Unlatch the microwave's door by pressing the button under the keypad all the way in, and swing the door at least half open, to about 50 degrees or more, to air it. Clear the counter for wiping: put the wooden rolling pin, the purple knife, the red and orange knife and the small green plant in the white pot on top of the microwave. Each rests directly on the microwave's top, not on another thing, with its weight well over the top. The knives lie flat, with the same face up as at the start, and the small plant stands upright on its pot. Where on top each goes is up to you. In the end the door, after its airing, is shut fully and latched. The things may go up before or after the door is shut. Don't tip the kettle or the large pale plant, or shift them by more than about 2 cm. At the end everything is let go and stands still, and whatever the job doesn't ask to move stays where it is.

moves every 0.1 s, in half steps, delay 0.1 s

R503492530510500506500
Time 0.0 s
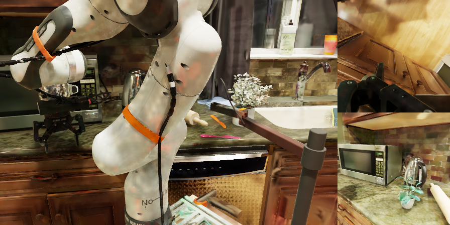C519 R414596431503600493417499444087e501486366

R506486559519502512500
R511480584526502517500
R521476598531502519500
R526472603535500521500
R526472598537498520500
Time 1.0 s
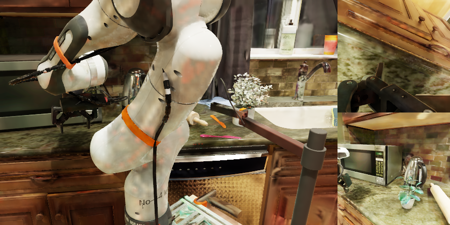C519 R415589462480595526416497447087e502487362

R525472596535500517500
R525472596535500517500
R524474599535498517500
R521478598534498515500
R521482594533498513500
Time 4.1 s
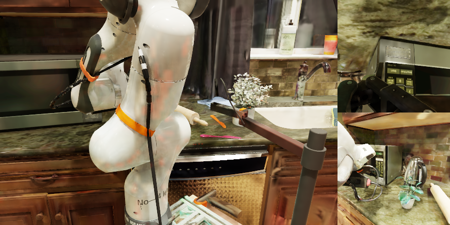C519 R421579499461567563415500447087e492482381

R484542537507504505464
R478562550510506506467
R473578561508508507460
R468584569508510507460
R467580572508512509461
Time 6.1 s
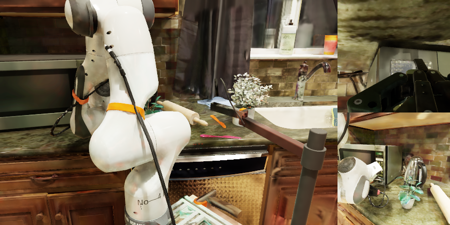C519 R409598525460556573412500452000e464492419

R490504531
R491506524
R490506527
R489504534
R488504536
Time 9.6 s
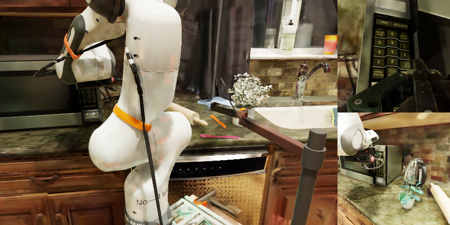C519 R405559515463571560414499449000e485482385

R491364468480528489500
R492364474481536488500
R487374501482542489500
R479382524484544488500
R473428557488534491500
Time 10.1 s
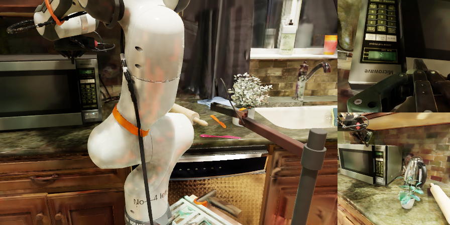C519 R400531510476579557407498465000e484482377

R465470584492522493500
R466506598492514493500
R466526602494510494500
R466528598494506494500
R476520567497504495500
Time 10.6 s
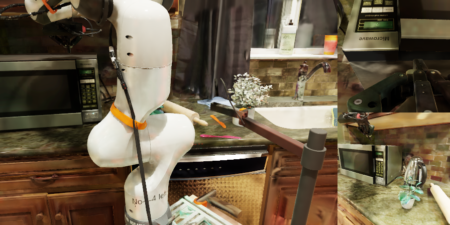C519 R393524524484581556403498476000e476482391

R488512539497502495500
R499506514499502494500
R505502502499502494500
R509504495498502492500
R510506494498502492500
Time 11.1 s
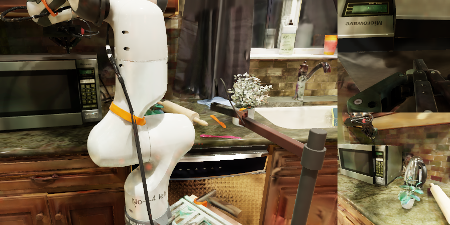C519 R390525530484581556403497476000e473483399

R509518495499502494500
R505528497
R504536495
R504544495
R506544490
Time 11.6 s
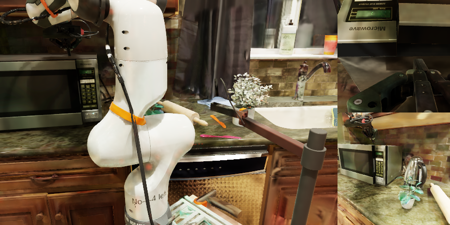C519 R391528529487583555403500478000e473484399

R504542486
R508540461
R514540435
R516528438
R522522416
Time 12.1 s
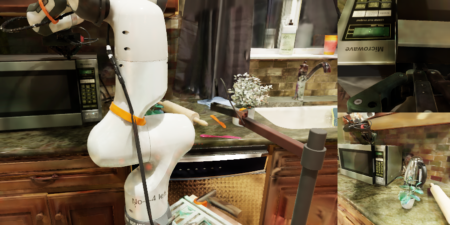C519 R391534526488583554403500478000e474483397

R523516402504502502500
R523516390
R520516381504506502500
R517516376502508503500
R517516376501510502500
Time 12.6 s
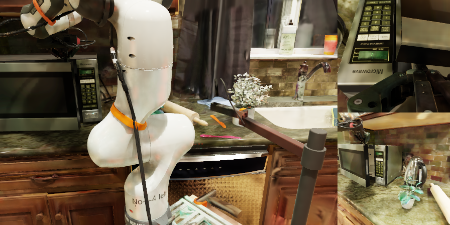C519 R393535513489582556402501480000e477482385

R515516377501514502500
R515516377500516500500
R513516380500516500500
R508516380500518500500
R505516382500518500500
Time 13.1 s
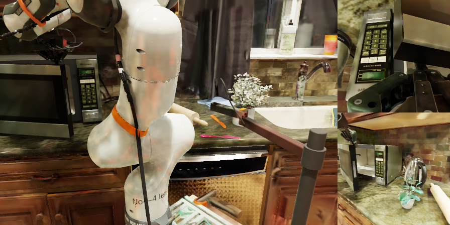C519 R392535494493582557401500489000e481483372

R502516386500518500500
R499516388500518500500
R495516390498518501500
R493514394498516501500
R488514394498516501500
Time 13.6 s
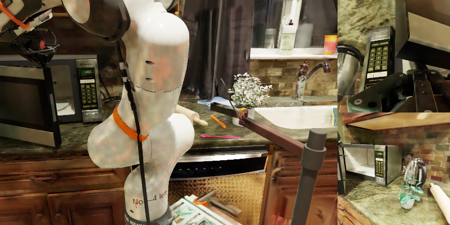C519 R389535475500581558400500500000e483485362

R482514395497518502500
R478512397497518502500
R471512399495516503500
R465510402495516503500
R461510407493516504500
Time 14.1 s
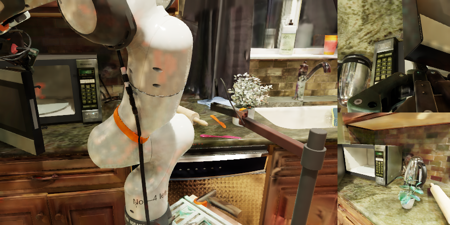C519 R383536457508580559401501512000e482487357

R460510413492516502500
R467510438492510502500
R480488468490506503500
R492466493490502503500
R498444505490502503500
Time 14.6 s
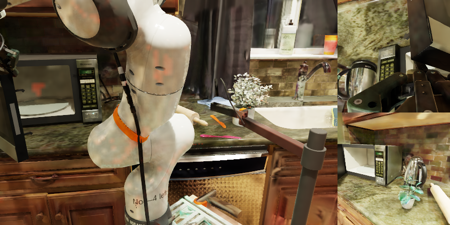C519 R379534447512579560402500518000e480487357

R500432509490500503500
R498452505491498500500
R499474503491494500500
R497494499490494499500
R500504500492494498500
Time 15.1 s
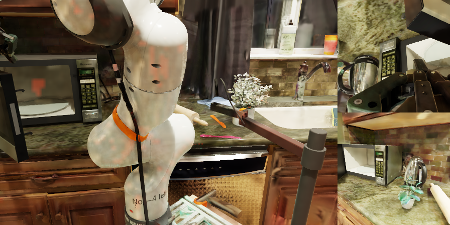C519 R379525448512580559402498521000e479487358

R501504497492494498500
R501504497492494498500
R501504497493496499500
R501502497494496501500
hold
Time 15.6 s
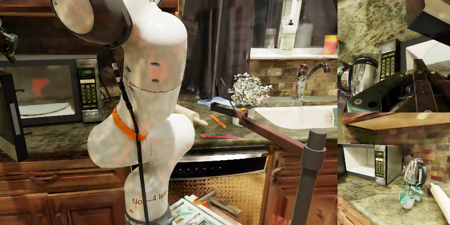C519 R379525448511581557402500519000e479486359

hold
hold
hold
hold
R482500476
R462498453
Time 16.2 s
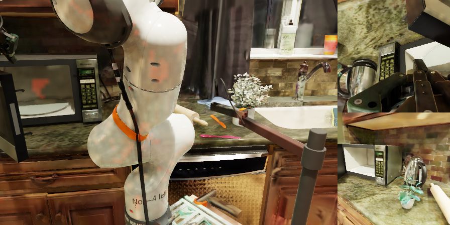C519 R379525448511582556402500519000e479486359

R445498432
R438498423
R434498425
R434498432501506502500
R443524452501506502500
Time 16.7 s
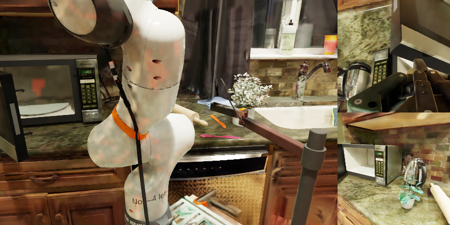C519 R370525434509582556401500515000e477486360

R453550469501506502500
R468554488503508501500
R490560519504506500500
R509566543507502501500
R516562553508500502500
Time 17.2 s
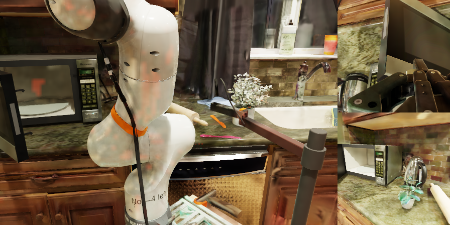C519 R364533427510584553401502516000e473486363

R533544566509498504500
R549524574511494503500
R558506578511490503500
R563500579510486501500
R566500580508484502500
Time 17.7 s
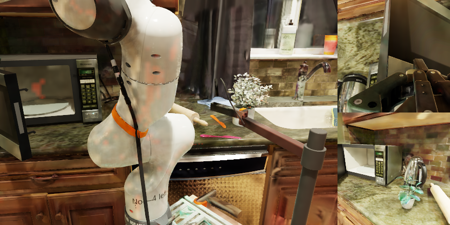C519 R370539441508584554401501514000e477486362

R566502580508482502500
R564504584508482502500
R561506583508480502500
R558506582505480502500
R552506583505480502500
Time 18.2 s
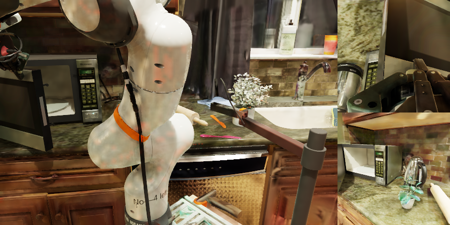C519 R379539456503583555400501504000e482486359

R548506585505480502500
R543508584504480502500
R539510586503480501500
R533510587503480501500
R527512588503480501500
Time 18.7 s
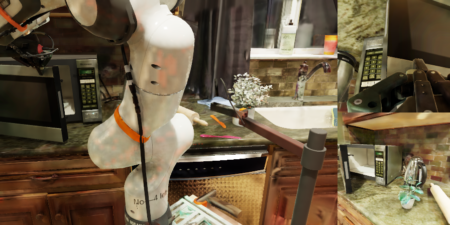C519 R389538474496583556400500492000e485485362

R517514591503480501500
R512514594503480501500
R509516596502482499500
R504514601502484499500
R497512605502486499500
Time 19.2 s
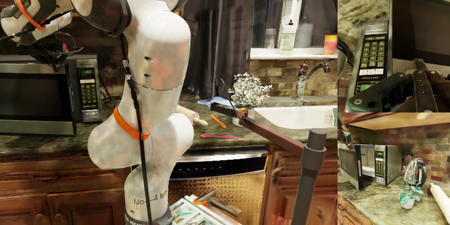C519 R393539488490583555401499483000e485484368

R492508608502488499500
R487508611502492499500
R482506609503494498500
R480506603
R480506583
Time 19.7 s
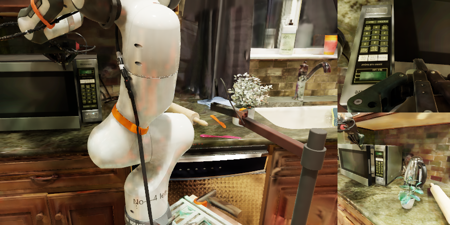C519 R394539505487583554402499479000e481482379

R479506572503496498500
R480506562505496497500
R480504550506498499500
R482504545506498499500
R483506542506498499500
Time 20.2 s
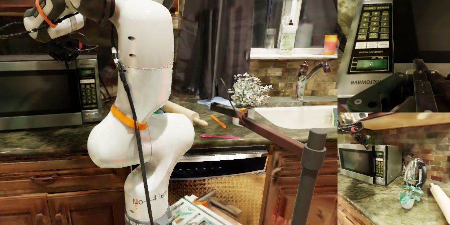C519 R393539515487583554402498478000e477482387

R483506539505498497500
R483506535505496497500
R483506542505496497500
R482506545505496497500
R480504550506498499500
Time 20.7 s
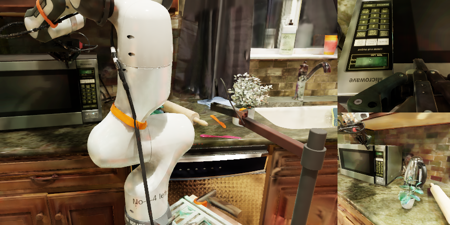C519 R393539516487583553402498478000e477482389

R481506552506498499500
R480506550508498498500
R481506548508498498500
R483506547508498498500
R482506545506498499500
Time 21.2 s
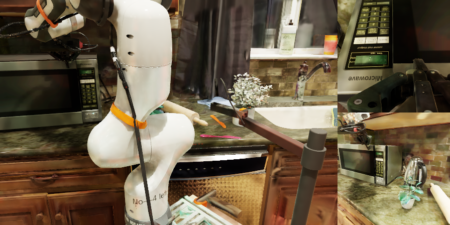C519 R392539518487584553402499478000e476482390

R482506545506498499500
R483506542506498499500
R483506542506498499500
R483506542506498499500
R483506539506498499500
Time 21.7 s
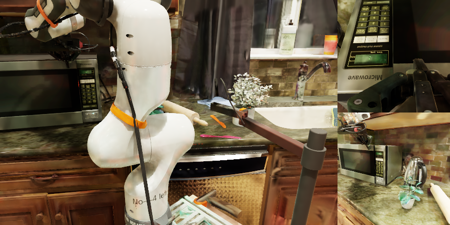C519 R392539519487584553402499478000e476482391

R484506537508498498500
R484506532508496498500
R486506524506498499500
R487504521
R487504521
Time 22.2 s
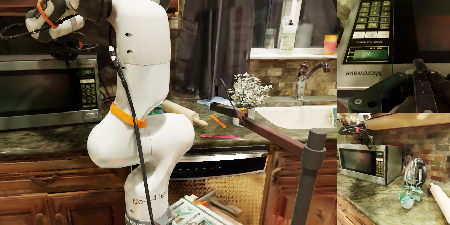C519 R392539520488583554403501477000e476482392

R487504521
R487504521
R487504521
R487504521
R487504521
R487504521
R487504521
R487504521
R504504495
R520502470504498502500
R532502452
R559506462498496501514
R585510472496494500513
R597514484491492500510
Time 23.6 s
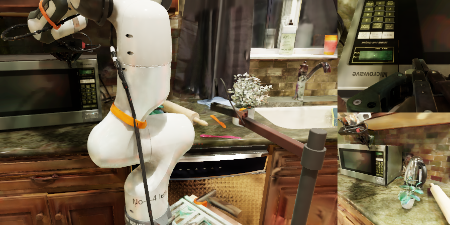C519 R397539520488583554403501476012e477482390

R601518491491490500512
R596522494491490500510
R588522494491490500511
R586524493492490502513
R585524491492490502510
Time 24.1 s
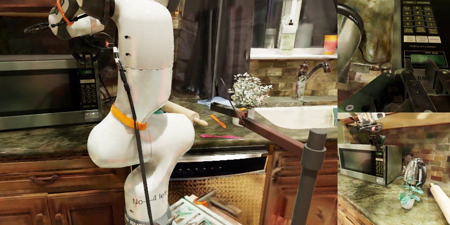C519 R414541526487585551404502473025e481482389

R582524490492490502508
R582526490493490504510
R582528490493490504510
R582528490496490505507
R582530490496490505510
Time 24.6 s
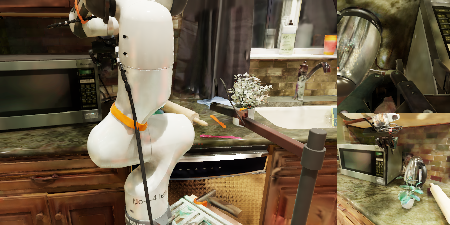C519 R434545532486588546405502468044e483482389

R579530490498490504510
R577530491498490505510
R577532491498490505513
R576534492498490505510
R574534493498490505507
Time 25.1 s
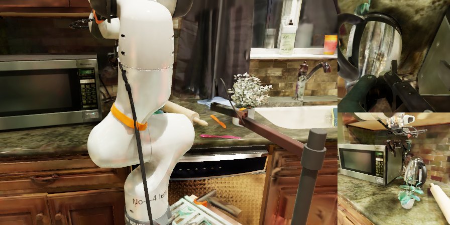C519 R450549536485588545407503463060e486482390

R575536494499492507508
R573540495499492507508
R574542497502492508506
R571546496502492508506
R570548495505492509506
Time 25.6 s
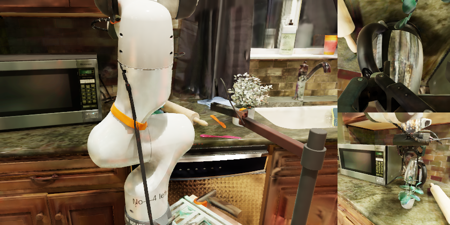C519 R469555539482587545409502459073e488482392

R569548493505492509500
R568548491508494509500
R568550489508494509500
R565550489508494509500
R562552488509494511507
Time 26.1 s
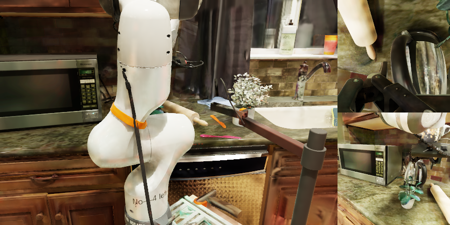C519 R485561541479585548410502456078e490482394

R560552489510494510507
R558552488511494512505
R557554486511494512500
R557556486513494511500
R557556486513494511500
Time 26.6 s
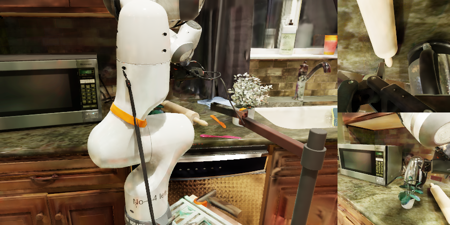C519 R501569541474581552412501453085e491483398

R557556486514496513500
R550554487513496511500
R539550487511494512500
R523542487508494514500
R504526491505494513500
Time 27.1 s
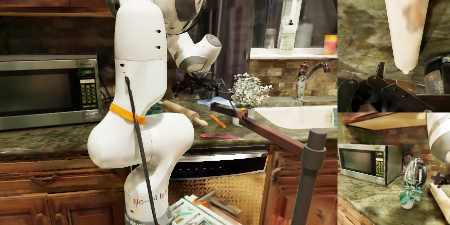C519 R517578540471575559412503453085e491484404

R500518496504496511500
R498514497504496511500
R499514494505496513500
R498516492505496513500
R498514492504496511500
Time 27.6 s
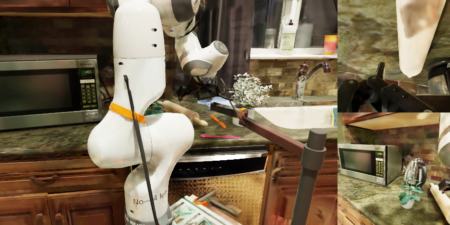C519 R521582540469573561413503452085e490485407

R496512493504496511500
R494510494504496511500
R494510494504496511500
R490508494504498511500
R485504494502498512500
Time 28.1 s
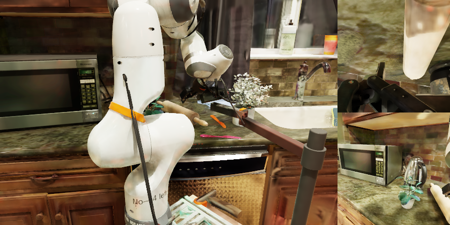C519 R525584540468572562413504451085e490485410

R480502493502498512500
R478498494501498511500
R478498494501498511500
R478498494501498511500
R482498492503498510500
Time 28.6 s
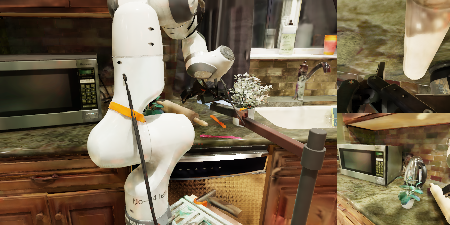C519 R524584540466571562413502450085e490486411

R489500493501500506500
R493502492
R495502491
R493500492
R494498494
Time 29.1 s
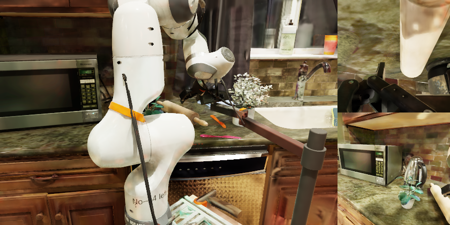C519 R523585540464570562413500450085e490486411

R495496496
R496494498
R496494498
R497496499
hold
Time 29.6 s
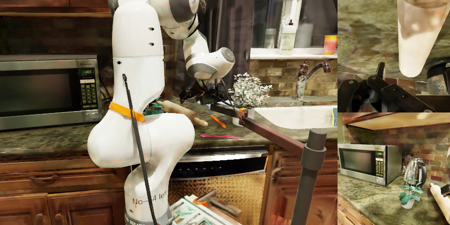C519 R523584539464570562413499450085e490485410

hold
hold
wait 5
R488522519499494498500
R471542535499490498500
R462556547500488500500
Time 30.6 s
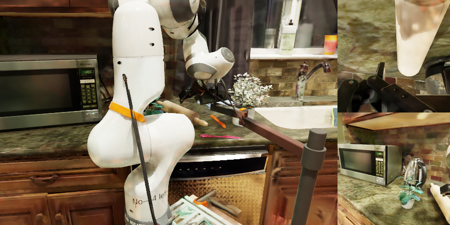C519 R521585539463569562414500449085e490486411

R464572557500488500500
R470582565499492498500
R479580565499494498500
R487568558
R495554549
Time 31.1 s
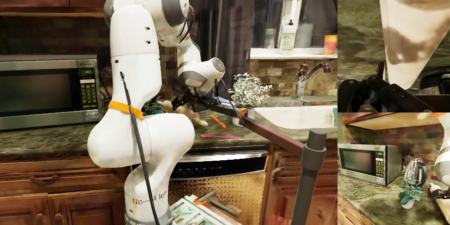C519 R513596546461570560416500445085e485490421

R501542543
R503532537
R506522531
R507514524
R507506521
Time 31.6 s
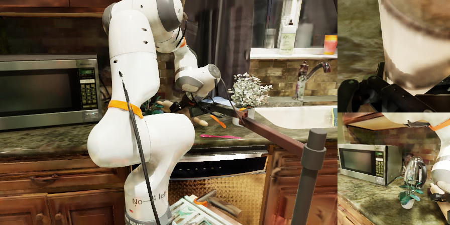C519 R511603550461571559417500445085e482493428

R506504519
R505502518
R505504518
R506506515502498503460
R506506510501498502460
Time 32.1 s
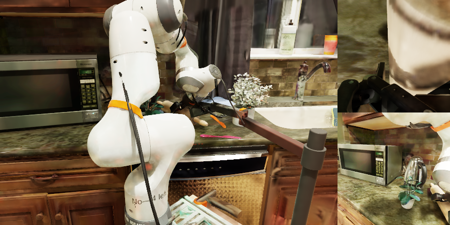C519 R512603551460570559417500444083e482494430

R503504505500500500460
R499502503500500500460
R498498501500500500460
R497498499500500500460
R497498499500500500460
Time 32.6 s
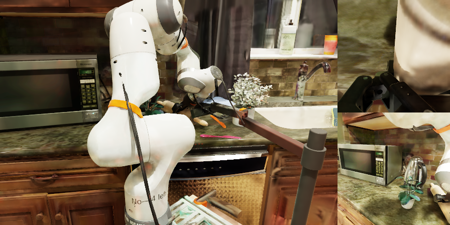C519 R512604552460570559417500444064e482495431

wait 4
R499482498
R501466497
R506438487
R513410479
R513410479
R509420483
R503440485
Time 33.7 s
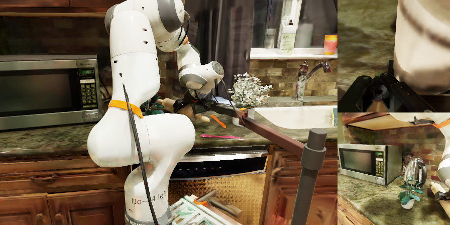C519 R514598552460570558418501443064e483494429

R498460485
R497470483
R497472483
R498472488
R500474491
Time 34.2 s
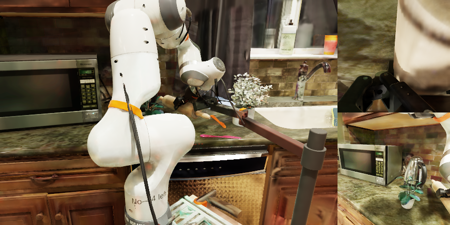C519 R514594551459570559418500443064e484492425

R500484496
R501494497
hold
R501506502
R502506503
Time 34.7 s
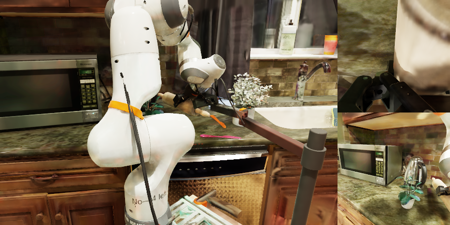C519 R514592549459569560417499444064e485490422

R503504505
R503504505
R503504505
R503504505
R503504505
R503504505
R505454502495508496490
R507406496493516495490
R501356493493522495490
R488322486495524498490
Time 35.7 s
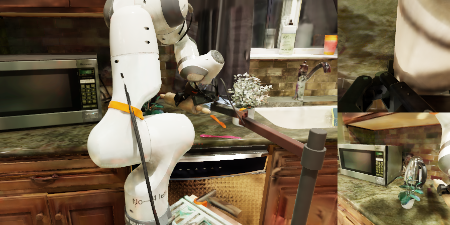C519 R516588550465574558415501448064e485489420

R484360484499518503490
R477364476498518504490
R475372468495520503490
R461364464491522500490
R444350465491520500490
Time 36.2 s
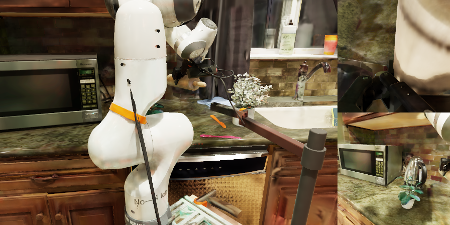C519 R515561549476578558409501460064e491484403

R426346464492518502490
R420350460491518500490
R411366456488516500490
R404380456486514499490
R405408462486510499490
